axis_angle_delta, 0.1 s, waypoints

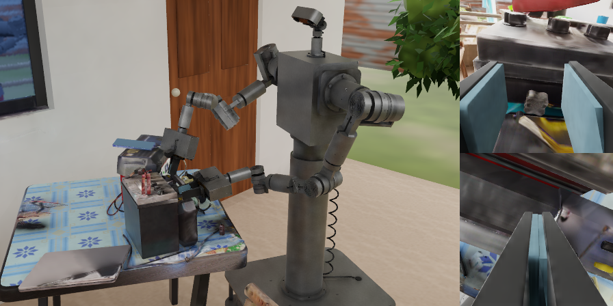R 527 -97 224, 32 15 -94, 41 -91 0, 0. L 530 76 212, 99 5 -14, 7 -99 9, 32. Camera 943 1678 956, -32 -88 -34, -94 34 0

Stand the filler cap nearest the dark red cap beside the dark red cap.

right position: 0.0 0.0 0.0; rotation: -0.84 0.25 -0.48 0.4
left position: 0.7 0.1 -0.4; rotation: -1.00 -0.02 0.00 2.9; gripper: 3.3
